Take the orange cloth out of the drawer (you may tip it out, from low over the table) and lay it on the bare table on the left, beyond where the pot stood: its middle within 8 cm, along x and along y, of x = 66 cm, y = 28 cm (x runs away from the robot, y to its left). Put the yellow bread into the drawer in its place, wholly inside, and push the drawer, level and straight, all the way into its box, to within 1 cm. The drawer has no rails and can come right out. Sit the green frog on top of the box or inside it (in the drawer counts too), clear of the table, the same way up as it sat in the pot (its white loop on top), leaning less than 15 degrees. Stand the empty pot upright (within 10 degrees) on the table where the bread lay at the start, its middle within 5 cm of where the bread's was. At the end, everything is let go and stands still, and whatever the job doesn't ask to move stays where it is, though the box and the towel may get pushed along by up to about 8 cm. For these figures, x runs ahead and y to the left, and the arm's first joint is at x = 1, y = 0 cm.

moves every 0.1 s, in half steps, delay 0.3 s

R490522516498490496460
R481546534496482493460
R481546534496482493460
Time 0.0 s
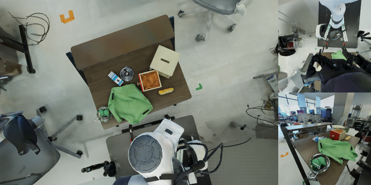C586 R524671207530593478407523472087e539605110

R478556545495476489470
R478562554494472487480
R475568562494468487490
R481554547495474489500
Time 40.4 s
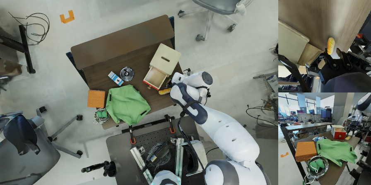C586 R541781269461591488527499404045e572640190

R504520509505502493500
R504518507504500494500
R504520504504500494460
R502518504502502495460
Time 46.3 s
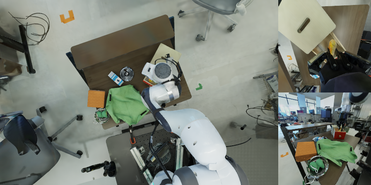C586 R523767288503600504531503405027e547631193

R496526520504504496490
R496516520504504496490
R495510521504502496490
R496506518506502495490
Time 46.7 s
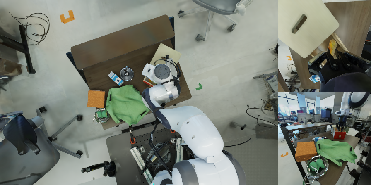C586 R523772288503600505531504405027e547635196

R497506517504502496514
R496506513505502497509
R496504511504502498509
R500504504
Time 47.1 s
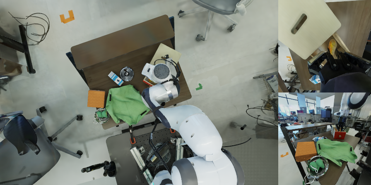C586 R523773290504600506530504405030e546636197

hold
hold
hold
hold
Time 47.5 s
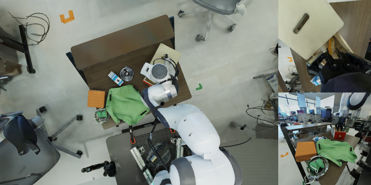C586 R522773291505600507530505405036e546636197

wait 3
R498478496
R497458495
R496434493
R496414488
R496392479
R497378468494500501500
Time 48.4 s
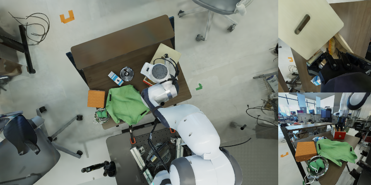C586 R522771292505600509530507405036e546635196

R499404462492498502500
R502438459492498502500
R504470458491496500500
R503490461492496502500
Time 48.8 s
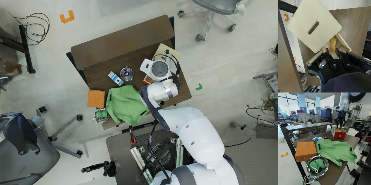C586 R521756294505599511528509405036e545630192

R502496463492496502500
R502492468492496502500
R503490474494498501500
R502488481
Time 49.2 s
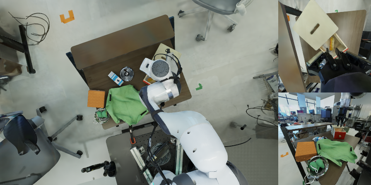C586 R521754292505599510529508405036e545627189

R499490489
R498494496
R500500500
hold
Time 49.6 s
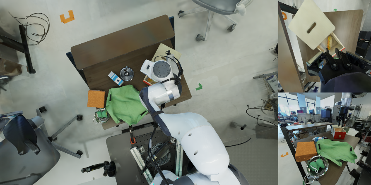C586 R522753289505600507530506405036e546626188

R500504504
R500504504
R500504504
R500504504
R500504504
R500504504
R500504504
R495506494504492496500
R488510484510486488500
R480512470516474479500
R475512459522468471500
R472506449525466470500
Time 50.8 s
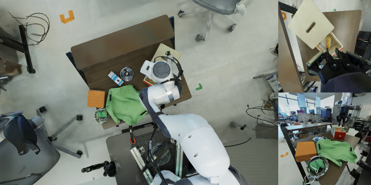C586 R522753288506600507532505405036e544625187

R471500443527466469500
R475494441529466468500
R477494440530466470500
R475496441528464471500
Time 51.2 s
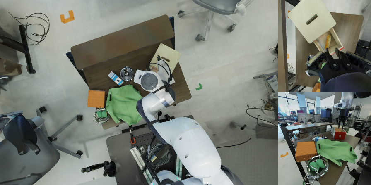C586 R517758283517597518550507413036e540623185

R474500444527464473500
R477512453527464473500
R479524462526464476500
R486544476526466476500
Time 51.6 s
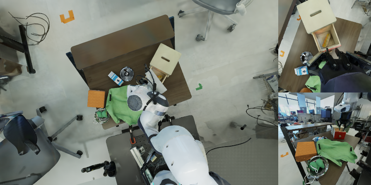C586 R514760275529589534566506426036e533620182

R492562488525466474500
R496572502522470476500
R496580511519474479500
R502564530515480486500
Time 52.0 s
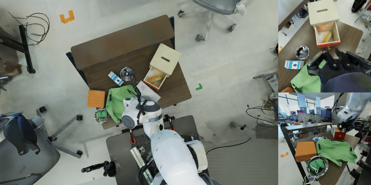C586 R513765270533580550580504441036e528621182

R507548550513486491500
R512522565510492497500
R515506571507494501500
R516494568505496502500
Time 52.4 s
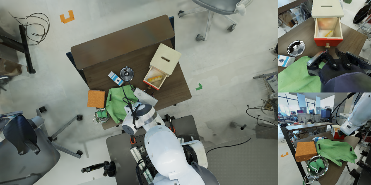C586 R515775272535572559587498450036e524626188

R513490563504496503500
R516496564500494504500
R520502568500494504500
R527508576497494504500
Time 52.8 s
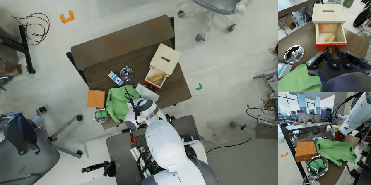C586 R519773279537570561587499450036e525629190

R529512581497494504500
R526516579497494504500
R520518572498496505500
R512520561498496505500
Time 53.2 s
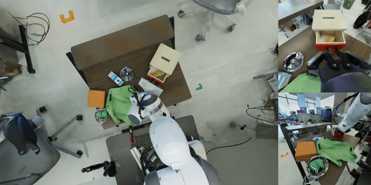C586 R524771288537569562587499450036e527630192

R504518543497496504500
R500518536497496504500
R498516532497496504500
R500514531496496506500
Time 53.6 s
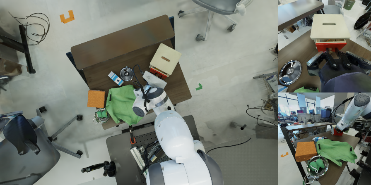C586 R528772297536569562587499450036e529634196

R501514529496496506500
R501514529496496506500
R501512529497496504500
R500514527
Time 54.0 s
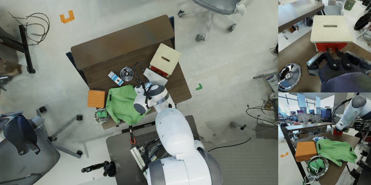C586 R529772300536569562587499451036e529636197

R497514521497496504500
R495514516497496504500
R492514511496496506500
R492512511498496505500
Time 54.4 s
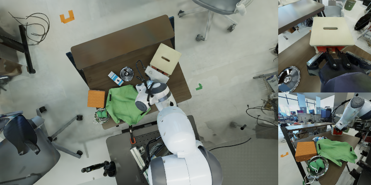C586 R531772302536569562587499451036e530637198

R492510511498498505500
R492510511
R494510510
R496508506
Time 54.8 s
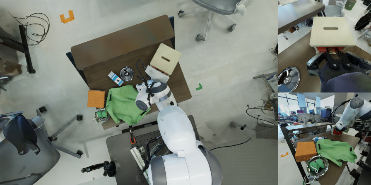C586 R531773303535570562587499451036e530638198

R497504504
hold
hold
hold
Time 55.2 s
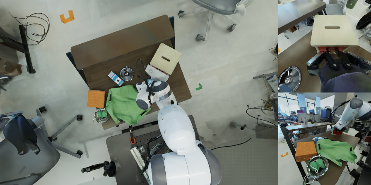C586 R530774304534571562588500452036e530639199

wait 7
R489474479
R479450457
R459440436496504504488
R445436416492510506488
R435440405489512510490
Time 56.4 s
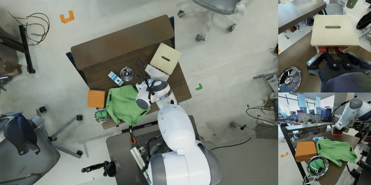C586 R529773304534571562588501452036e530637198

R449454416492510506500
R453464414491514509500
R453472414487518511500
R446474409484522512500
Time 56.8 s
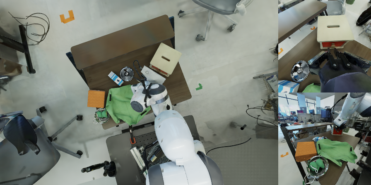C586 R519765295532575557585504447023e528630192

R454476422487518509500
R454474420488518508500
R454474416487520509500
R449474407485522510500
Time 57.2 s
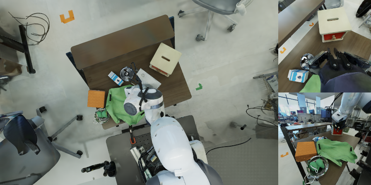C586 R510763288530581550580507440023e527626188

R462476419487518506500
R461476417487518504500
R459478413486520507500
R452476408482522509500
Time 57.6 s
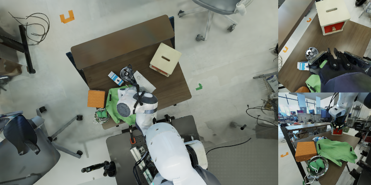C586 R501760280527587542573510433023e526622184

R463478420487518504500
R463478418485518505500
R462480414486518507500
R455480409483520511500
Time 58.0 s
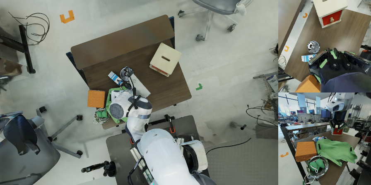C586 R491758272523591534566511425023e525620181

R469482419485516505500
R468482418485518505500
R464486415485518505500
R456488408484520508500
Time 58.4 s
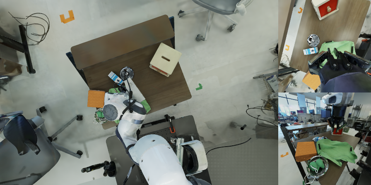C586 R481755263518595525557511418023e524617177

R469490419487514504500
R468496418487514502500
R465500417487516502500
R456504408487518504500
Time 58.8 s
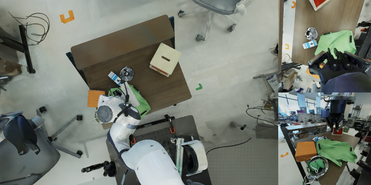C586 R472754255513598518550510414024e523616175

R466504419487516502500
R463508418489516501500
R461514417489516501500
R453520410489518501500
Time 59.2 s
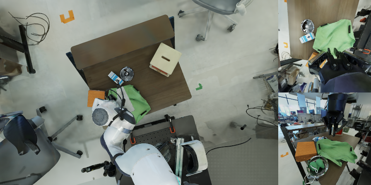C586 R464755247508599512544507411024e522616174

R463520420491514500500
R459528422491514500500
R454534422490514503500
R444540419490514503500
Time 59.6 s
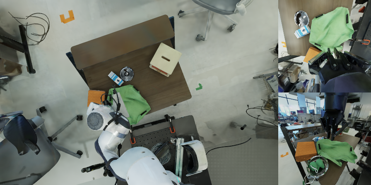C586 R456756239505600508539505408024e520616173

R454536429491512504500
R452544430493512504500
R456546435493512504500
R460548437492510502500
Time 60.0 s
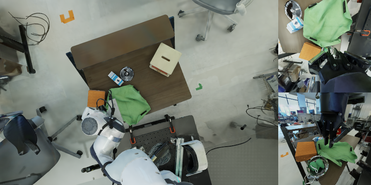C586 R448759231503600504534503406024e517617174

R469542446494508501500
R480542461496506500500
R489542474497506499500
R498542483
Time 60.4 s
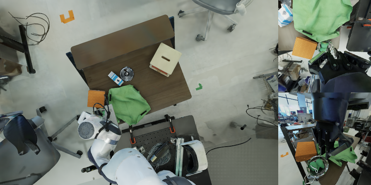C586 R442764224500600501531501405024e514619177

R500542487
R501538488
R498536487
R498534487
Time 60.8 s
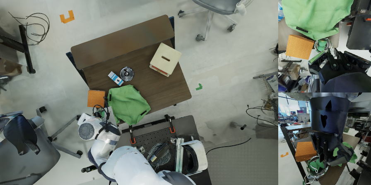C586 R440768222498600500529500404024e513622179

R498532487
R501530488
R501524488
R502518490
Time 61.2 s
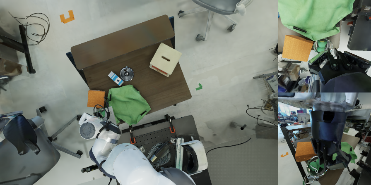C586 R440772221498600499529500404024e511623181

R502514490
R502512490
R504512489
R503512487
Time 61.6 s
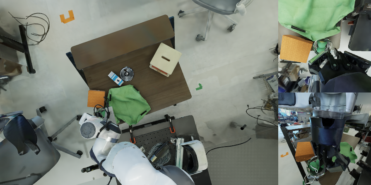C586 R440773222498600499529500404024e511625182

R503512487
R504508491
R504504496
R504500500
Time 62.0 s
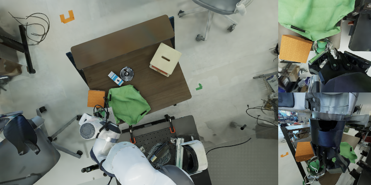C586 R439774221499600500529500404024e510625182

R504498500
R503498501
hold
hold
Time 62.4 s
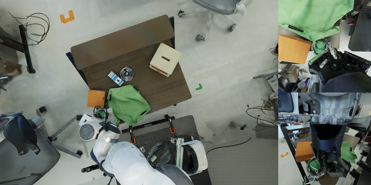C586 R440775220500600500529500404024e509626182

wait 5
R503496496
R504496494
R500508496
R499518498
R499530498
R498540496
R495542498
R490540498
R487532500
R487526500
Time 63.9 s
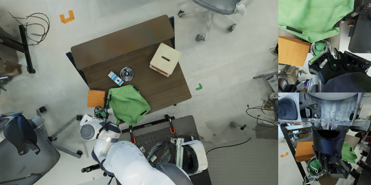C586 R442778219502600500529499404024e508627183

R487518500
R487512502
R487510502
R486508503
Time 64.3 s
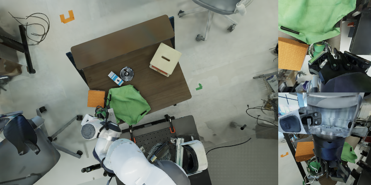C586 R442782219503600500529499404024e507629184

R485508501501500506476
R487508500501500506476
R488508499500500504478
R493508499499500503489
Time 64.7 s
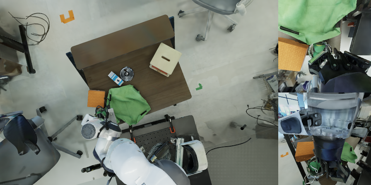C586 R441782219502600500529499404021e507629184

R499508498500502500493
R499508498500500500493
R499506498498500501493
R501506497
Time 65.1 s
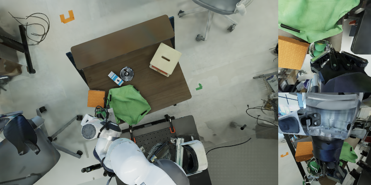C586 R440782220500600501529501404007e507629185

R501506497
R501506497
R501506497
R492506488
R483504479
R472504471
R466502463
R466502463
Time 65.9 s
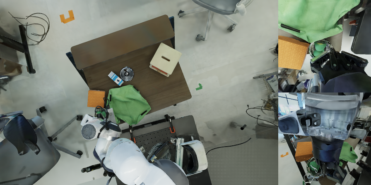C586 R440782220500600501529501404007e506629184

R471502465
R482502473
R491502482
R495482485
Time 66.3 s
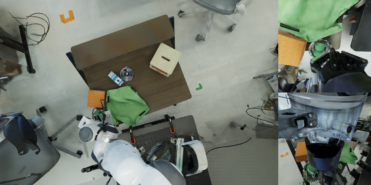C586 R435782216500600501529501404007e504630184

R495464485
R495436485
R498412487
R507376492
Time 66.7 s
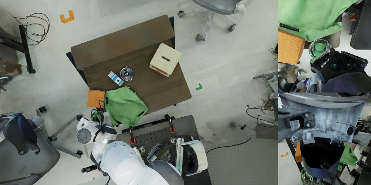C586 R434782215499600501529501404007e504629183

R516350496501498493493
R524374495501498493493
R533410490501496493493
R537448484501496493493
